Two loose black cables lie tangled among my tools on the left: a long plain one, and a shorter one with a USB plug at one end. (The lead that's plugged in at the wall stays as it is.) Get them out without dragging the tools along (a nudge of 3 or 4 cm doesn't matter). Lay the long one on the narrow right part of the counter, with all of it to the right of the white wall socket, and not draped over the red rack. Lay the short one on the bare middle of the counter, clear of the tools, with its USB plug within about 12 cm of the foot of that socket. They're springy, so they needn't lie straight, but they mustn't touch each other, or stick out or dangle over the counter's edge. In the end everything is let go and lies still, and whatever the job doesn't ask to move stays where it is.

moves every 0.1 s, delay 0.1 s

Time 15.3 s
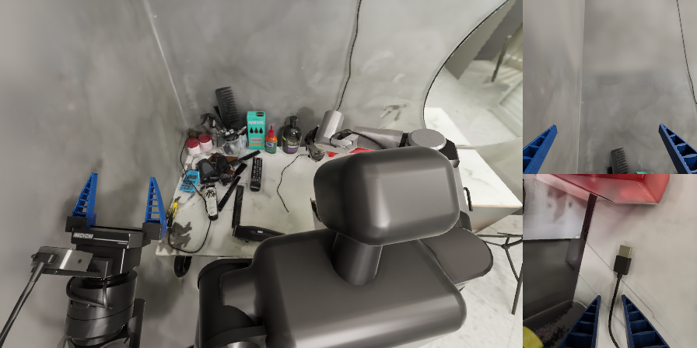C550 R554672424499585553528551419021e608598348 L442567306508443582599500490101e463663233

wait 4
R500488493
R501476485
R497461476500502502507
R493454468499504503507
R480458461496510510506
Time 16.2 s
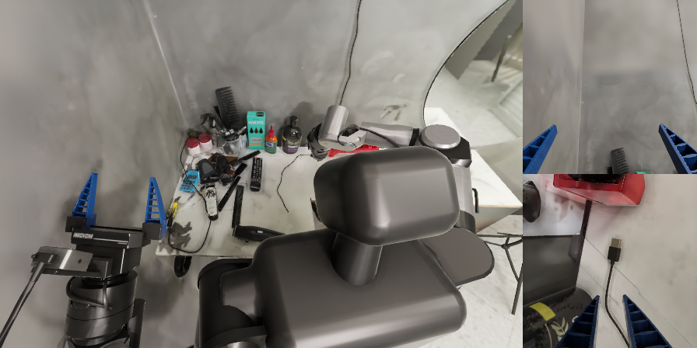C550 R554660414499586551523550416027e611592347 L442567306508443582599500490101e463663233

R469466456493516517500
R462474453490519520500
R460477453489520522500
R457481452489521522500e495485497
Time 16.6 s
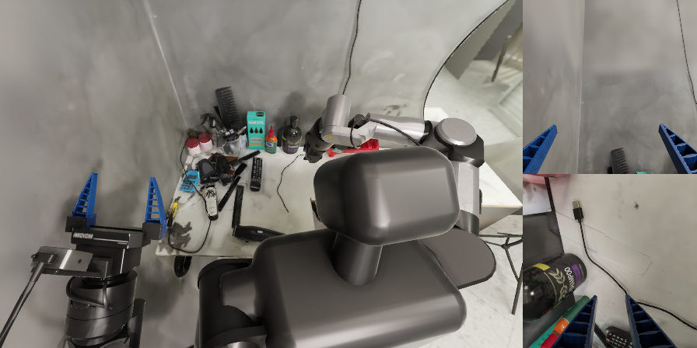C550 R539648396486590541484538409029e611586345 L442567306508443582599500490101e463663233

R457483451489521521500e494484497
R458485453489521519500
R455489452487521518500
R452493453486521517500
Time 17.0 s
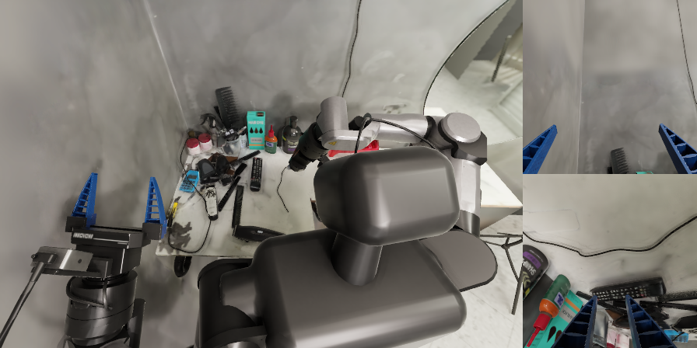C550 R522643376471590532445512417029e607583345 L442567306508443582599500490101e463663233

R450497453486521515500
R449502454485521513500
R449504455485520512500
R448508457484520511500
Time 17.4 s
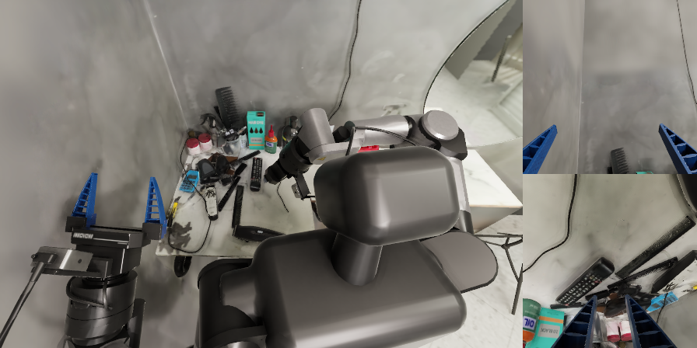C550 R501644358461589523421481442029e594583347 L442567306508443582599500490101e463663233

R448511459483519509500
R448514459483519508500
R448514460483519508500
R454514464484517507500
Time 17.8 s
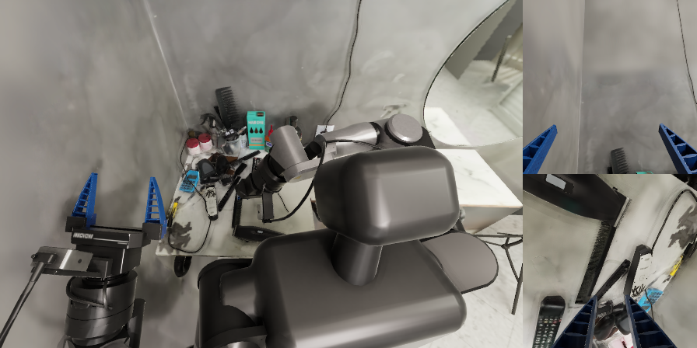C550 R479648342454588513413458476029e577587347 L442567306508443582599500490101e463663233

R459513468486515506500
R470511477490511504500
R479508483493507503500
R490505493497504501500
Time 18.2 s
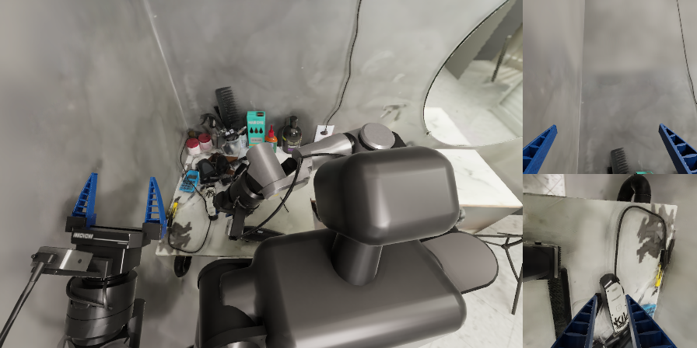C550 R466652332449586508414449499029e566590344 L442567306508443582599500490101e463663233

R498503498
R501502501
hold
hold
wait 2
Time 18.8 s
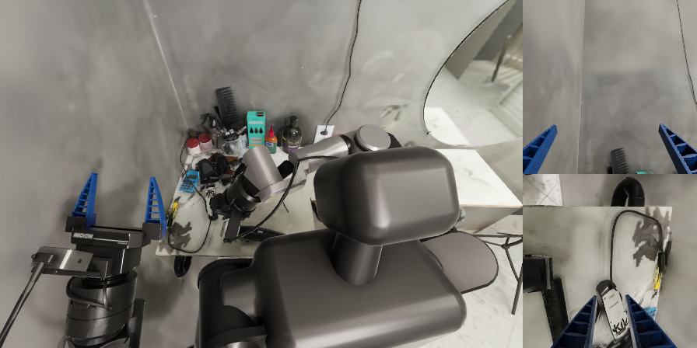C550 R465652332449586508414449500029e563592344 L442567306508443582599500490101e463663233

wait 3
R491513501
R483527502
R479538501499499500495
R477540502499500500495
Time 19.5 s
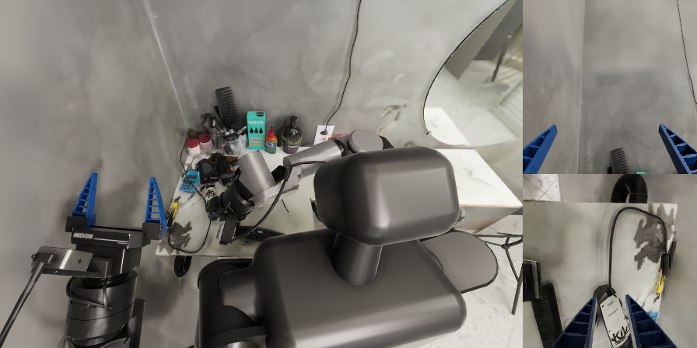C550 R460661333449586508414449499028e559596342 L442567306508443582599500490101e463663233

R482533501
R488524500
R494512500500500500475
R498505499500500500475
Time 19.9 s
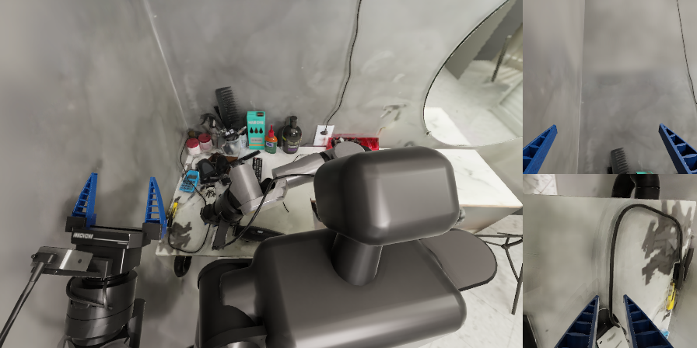C550 R454671334449586508414449500012e554602340 L442567306508443582599500490101e463663233

R499500499499500500488
hold
hold
hold
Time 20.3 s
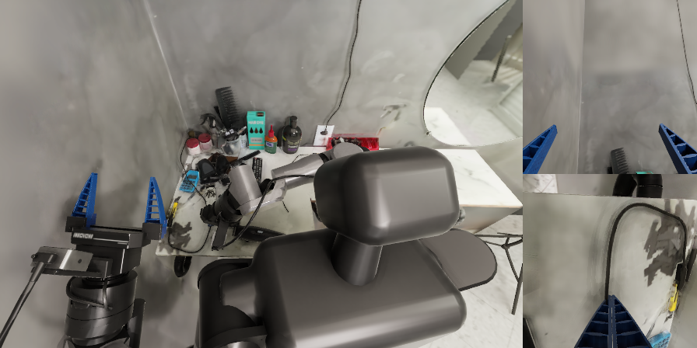C550 R454671334449586508414449500000e554602340 L442567306508443582599500490101e463663233

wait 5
R502497500500500500514
R504494499500500500510
R505493501501500500519
R504493501501500500511
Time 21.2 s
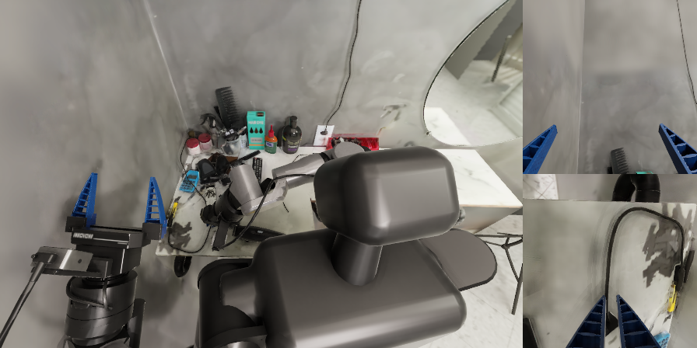C550 R455669333449586507414449500014e555602340 L442567306508443582599500490101e463663233

R502496502501500500507
R501498502
R501499502
R501499502
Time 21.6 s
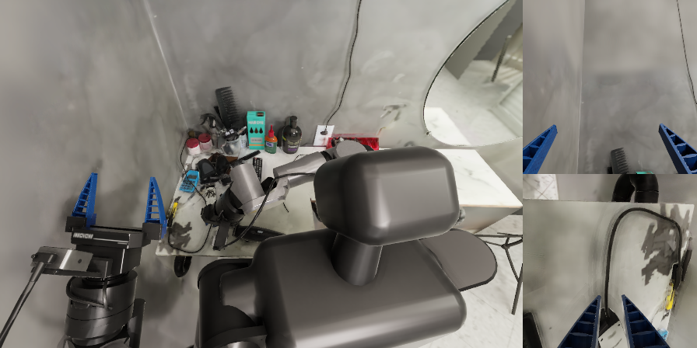C550 R456668333449586508414449500021e555601340 L442567306508443582599500490101e463663233

R501499502
R500499502
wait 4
R500505499
R501510498
R499512498
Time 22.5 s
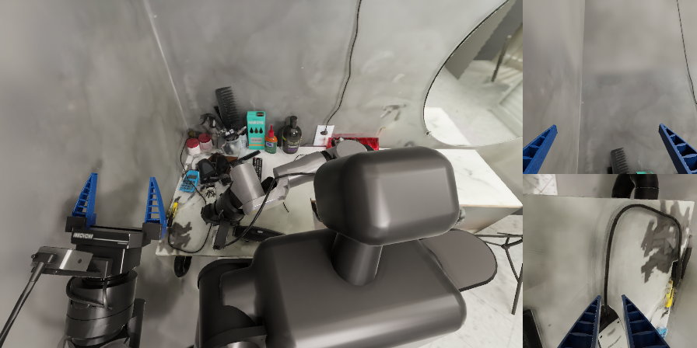C550 R456669333449586509414449500021e555601340 L442567306508443582599500490101e463663233

R497512498
R496508499499500500495
R498507499499500500495
R499504499499500500480
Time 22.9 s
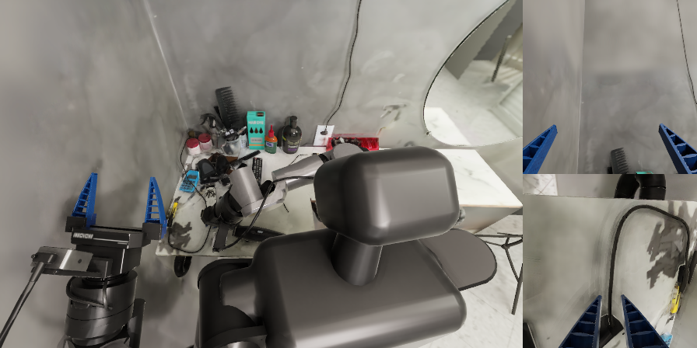C550 R454672333449586508414449500017e554603340 L442567306508443582599500490101e463663233

R500503499500500500483e499495499
R500502498500500500494e499495499
hold
hold
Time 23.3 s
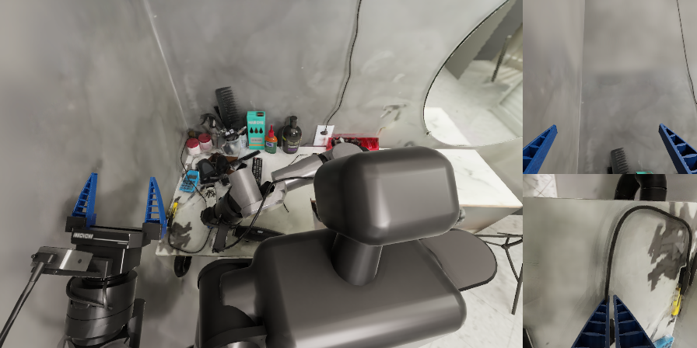C550 R454673333449586508414449500004e554602340 L442567306508443582599500490101e463663233

hold
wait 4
R499486502500500503497
R498472503500501506497
R495457505500501510497
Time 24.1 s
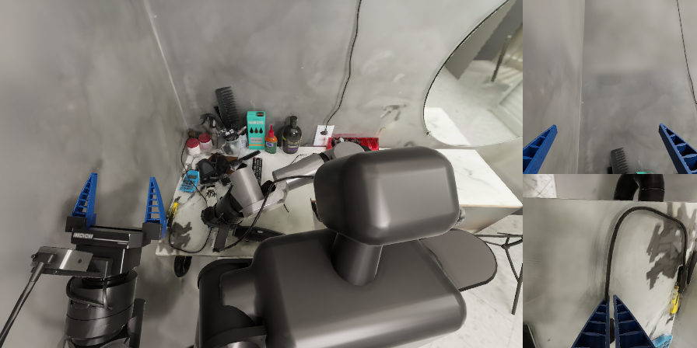C550 R454668334446584508416446501003e556600341 L442567306508443582599500490101e463663233

R495451504500501511497
R495447507501502511497
R495446508501502512497
R496443514501503513497
